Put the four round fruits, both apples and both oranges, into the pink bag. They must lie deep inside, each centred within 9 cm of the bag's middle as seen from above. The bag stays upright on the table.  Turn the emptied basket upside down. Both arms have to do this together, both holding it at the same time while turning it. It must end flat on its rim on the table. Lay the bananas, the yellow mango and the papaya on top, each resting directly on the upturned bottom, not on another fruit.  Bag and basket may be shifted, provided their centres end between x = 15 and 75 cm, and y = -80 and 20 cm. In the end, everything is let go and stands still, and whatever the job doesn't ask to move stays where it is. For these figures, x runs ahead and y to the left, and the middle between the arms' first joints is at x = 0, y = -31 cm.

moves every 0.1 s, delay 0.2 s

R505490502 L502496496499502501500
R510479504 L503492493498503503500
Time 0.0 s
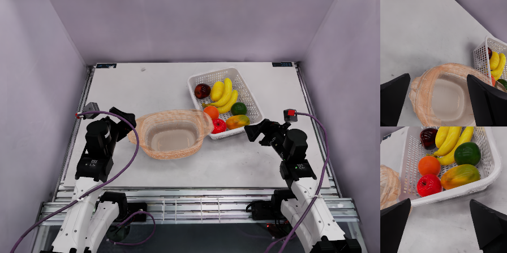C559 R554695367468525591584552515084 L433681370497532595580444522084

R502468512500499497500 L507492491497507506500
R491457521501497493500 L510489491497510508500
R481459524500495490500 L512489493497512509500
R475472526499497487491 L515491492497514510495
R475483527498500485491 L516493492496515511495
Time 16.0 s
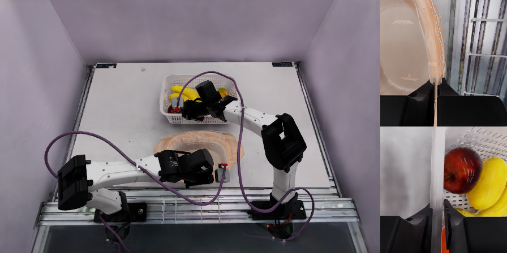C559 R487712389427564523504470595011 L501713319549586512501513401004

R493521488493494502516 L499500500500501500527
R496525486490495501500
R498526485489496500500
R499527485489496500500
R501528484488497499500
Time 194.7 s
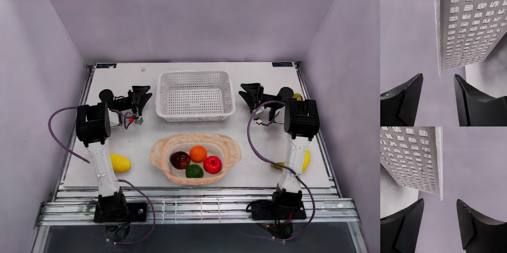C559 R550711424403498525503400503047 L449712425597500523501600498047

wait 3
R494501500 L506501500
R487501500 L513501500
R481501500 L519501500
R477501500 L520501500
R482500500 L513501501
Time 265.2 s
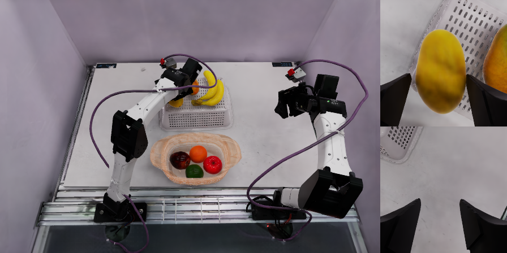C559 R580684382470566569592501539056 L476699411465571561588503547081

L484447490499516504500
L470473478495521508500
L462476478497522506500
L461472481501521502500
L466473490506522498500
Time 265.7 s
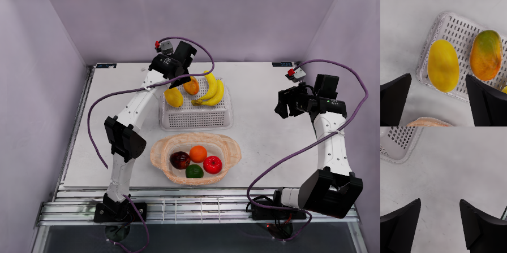C559 R580684382470566569592501539056 L473679409474571566593501536081

L470485494507523498500
L471499493505523500500
L472503495505524499500
L474502497506524499500
L474502497507524498500
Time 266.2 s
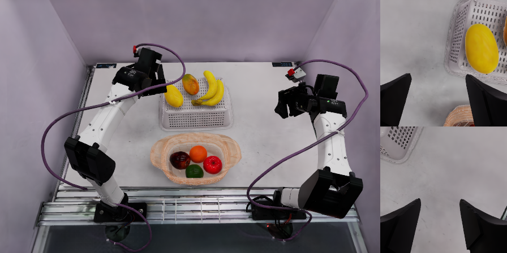C559 R580684382470566569592501539056 L454675397487572568599502517081

L474501496508525498500
L474502496508526498500
L475503496508526498500
L476504495509527499500
L478504496508526499500
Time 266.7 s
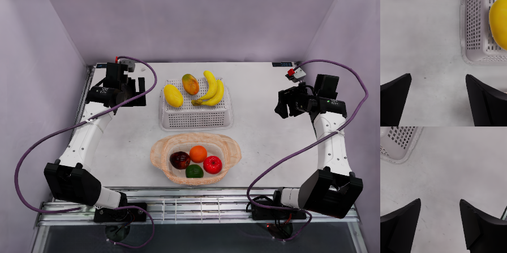C559 R580684382470566569592501539056 L438680390503572569600499496081

L482503497508525499500
L487500500508523499500
L492500501508520499500
L495499501508518499500
L496498502507516499500
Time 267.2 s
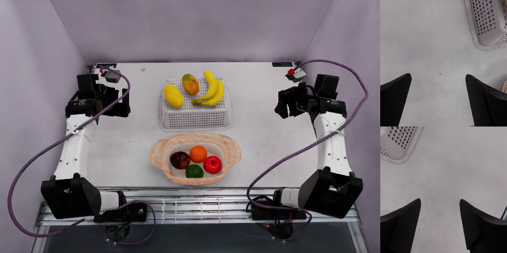C559 R580684382470566569592501539056 L426684384518570569597498477081

L496497504507514499500
L497497504506512499500
L498499503505511499500
L498501502504510499500
L497502501504509499500
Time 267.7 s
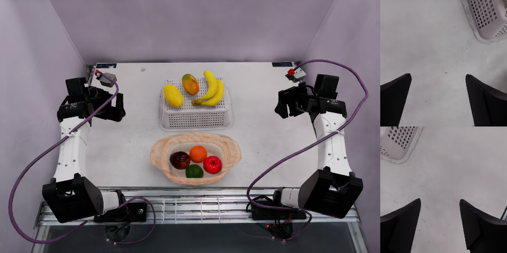C559 R580684382470566569592501539056 L422684382526568569594498466081

L498502501503508499500
L501501502503507499500
L503499503503506499500
L504499503502505499500
L503499503502505498500
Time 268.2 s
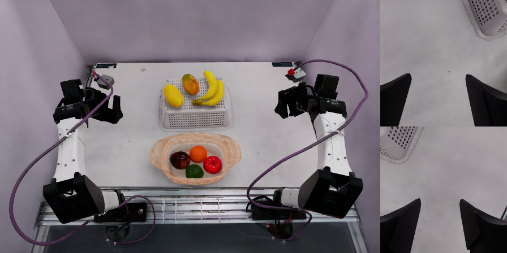C559 R580684382470566569592501539056 L420685381529567569592499462081

L503499503502504498500
L503499504502504498500
L502500504
L501501503
L499501503
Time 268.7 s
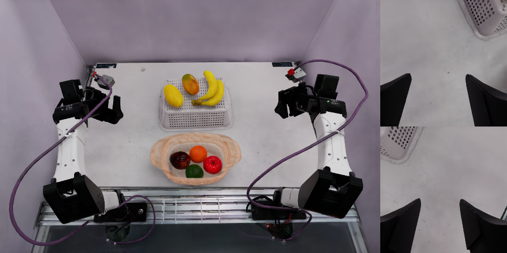C559 R580684382470566569592501539056 L421685381533565568591498458081

L498502503
L499502503
L499501503
hold
hold
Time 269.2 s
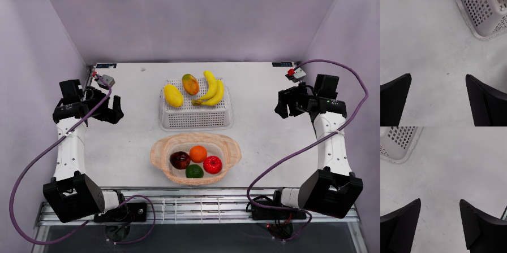C559 R580684382470566569592501539056 L421685382534565568590498457081

hold
hold
hold
hold
hold
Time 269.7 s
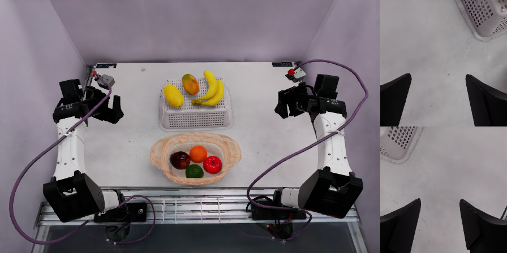C559 R580684382470566569592501539056 L421685382534564568590498457081

hold
hold
hold
hold
hold
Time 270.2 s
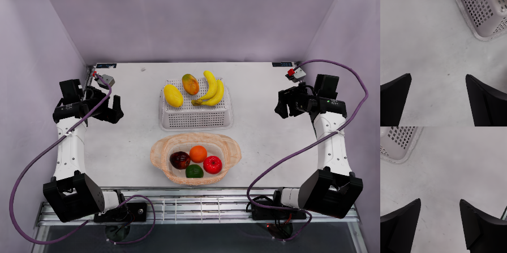C559 R580684382470566569592501539056 L421685382534564568590498457081

hold
hold
hold
hold
hold
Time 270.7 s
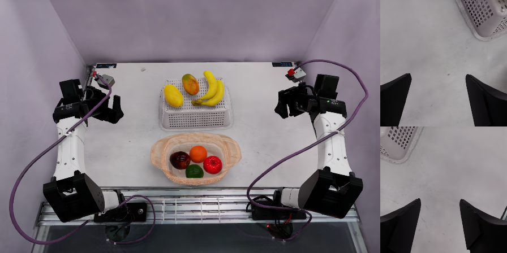C559 R580684382470566569592501539056 L421685382534564568590498457081

done
